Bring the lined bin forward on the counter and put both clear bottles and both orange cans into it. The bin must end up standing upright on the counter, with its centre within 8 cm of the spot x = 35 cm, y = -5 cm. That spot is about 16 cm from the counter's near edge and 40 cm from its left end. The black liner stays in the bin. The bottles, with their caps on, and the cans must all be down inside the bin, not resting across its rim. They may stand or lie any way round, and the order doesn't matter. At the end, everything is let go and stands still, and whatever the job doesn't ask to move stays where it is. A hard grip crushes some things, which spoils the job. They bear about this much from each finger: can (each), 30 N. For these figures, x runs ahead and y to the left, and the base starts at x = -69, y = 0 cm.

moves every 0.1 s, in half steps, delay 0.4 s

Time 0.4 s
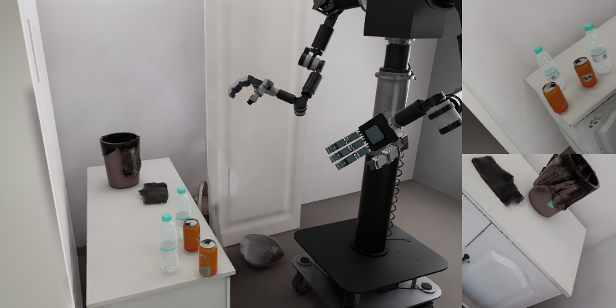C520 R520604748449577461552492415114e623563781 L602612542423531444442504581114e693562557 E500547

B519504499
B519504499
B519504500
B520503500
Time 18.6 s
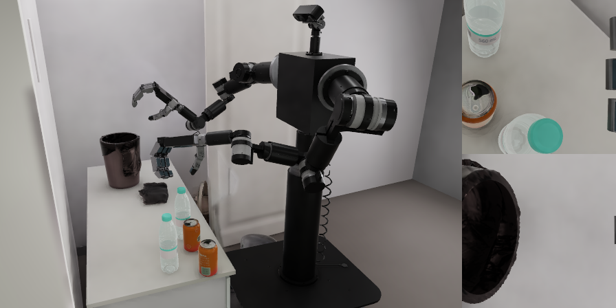C520 R396610707434573481573556460080e498607787 L451639586508596474404500472067e568625570 E500547

Re497506501 Le499506504
Re497506501 Le499506504
Re497506501 Le499506504
Re497506503 Le499506504
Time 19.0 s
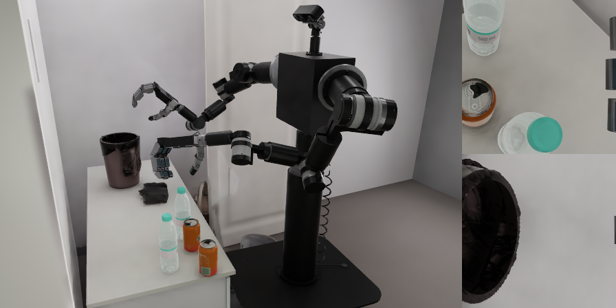C520 R396610707434573482572556460080e498607787 L451640586508596475404501471067e569625570 E500547

hold
hold
hold
hold
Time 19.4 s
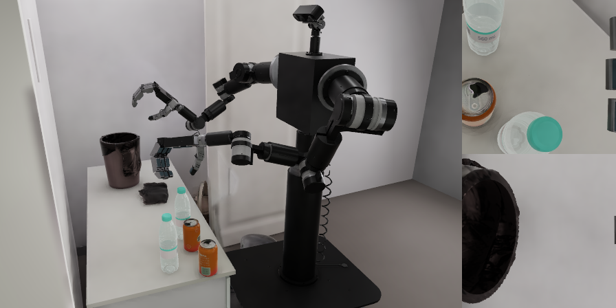C520 R396610708433572481572556460080e498609786 L451640586508597475404501472067e569626569 E500547

R491526503 L497524497500500500496
R479548506500496500500 L490544491
R472566508500492500495 L491556489
R468576509500492500495 L491558489e498542434
R470582507502494501500 L495552490500498500492e496540434
R473582506 L494544487497500501492
R479578501500496500500 L496530494498500499493
R485574499 L498518499500500500491
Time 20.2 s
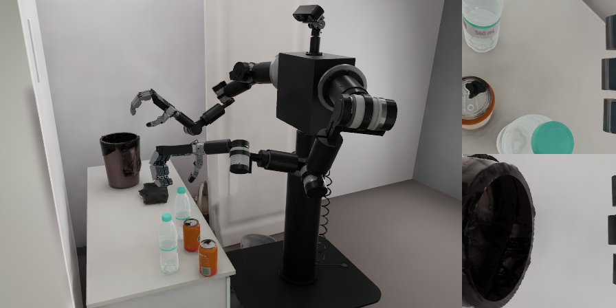C520 R390624709435573478575555463075e497614782 L449651584508597476404501471062e569630563 E500547

R490568499501498503496 L500512500500500500491e497510476
R492560498 L500506500500500500489e497510478
R492548498500502500492 L499502497498500499493
R495538496500500500491 L500502500500500500491
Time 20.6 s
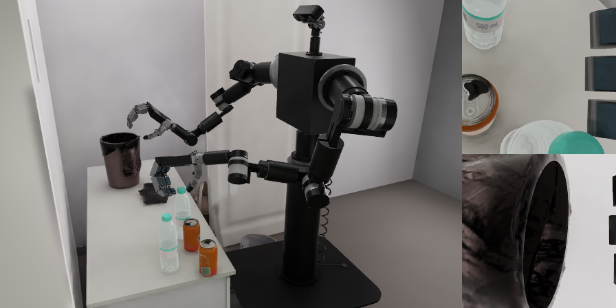C520 R385640711436573476576555465074e495622773 L449657583508596475404501471045e569635554 E500547

R497528497500500500489 L500494500500500500496
R499516497500500500487 L500488500500500500494
R499508496500500500489 L500468500e490498499
R499504497500500500485 L500452500e484494503
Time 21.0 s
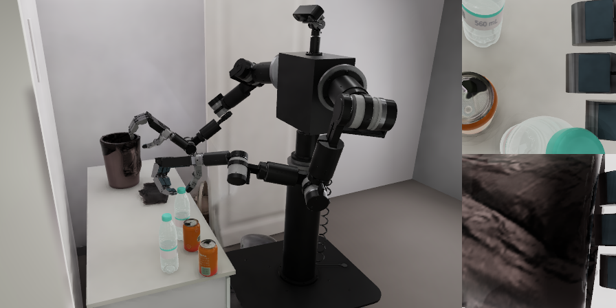C520 R384651711435573476575556466061e493628765 L448658583508596475404501471025e568636552 E500547

R501504498500500500489 L498428499
R500502500500500500486 L498414499
R500500500500500500495 L498396499
R500500500500500500495 L500388500e450466518
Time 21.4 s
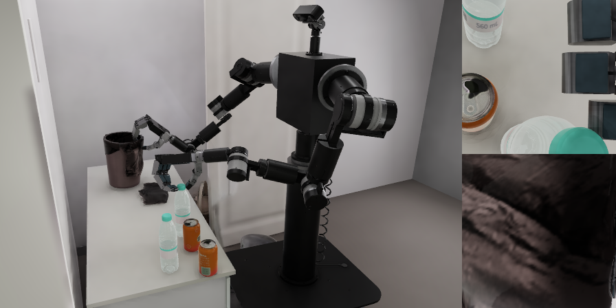C520 R384653710435573476575556465032e493630762 L449653583509596475404501471019e567635553 E500547

L499384502e440462510
L497386497
L499390497
L500394500
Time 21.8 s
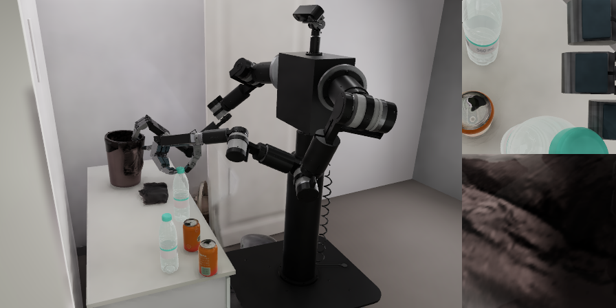C520 R384653710436573476576556465012e493630762 L449631583509597476404502471019e559627560 E500547

L500410500e442458490
L500426500e443468473
L497462495
L496490499
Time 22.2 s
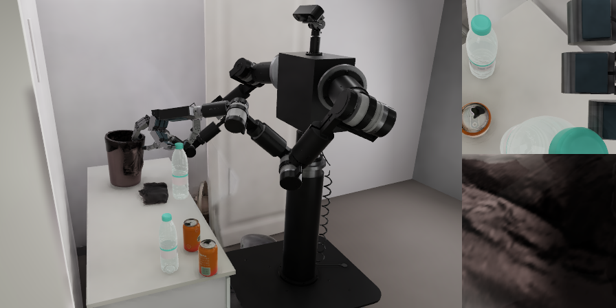C520 R384653710436573476576556465013e493630762 L448610583508596474404501471019e549619563 E500547

hold
hold
hold
hold
